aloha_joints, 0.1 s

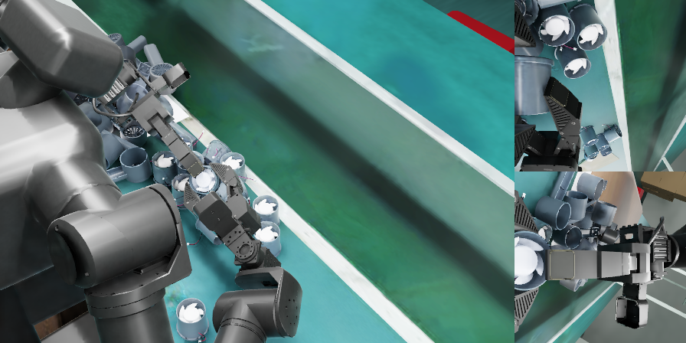R joints 11 -33 26 -113 3 -18 43, 305 53 150, 19 97 -18, 90 -10 43, 54. L joints -37 80 -65 -127 108 26 -7, 309 65 153, 15 -86 -50, -42 -51 75, 77. Camera -176 -736 1137, 42 54 -72, 79 -61 0
[-0.643, 1.389, -1.143, -2.225, 1.887, 0.451, -0.127, 0.71, 0.193, -0.572, 0.448, -1.965, 0.053, -0.311, 0.757, 0.50]

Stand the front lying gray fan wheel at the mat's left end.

[-0.645, 1.433, -1.138, -2.241, 1.894, 0.454, -0.158, 0.74, 0.193, -0.572, 0.448, -1.965, 0.053, -0.311, 0.757, 0.37]
